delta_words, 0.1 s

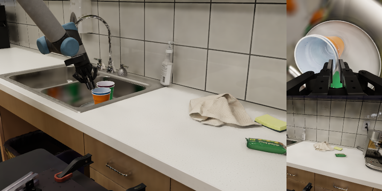R -250 402 1382, 32 95 -3, -94 33 11, 11. Camera 429, 0 31 95, 100 0 0

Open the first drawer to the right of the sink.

R right 0 open 1
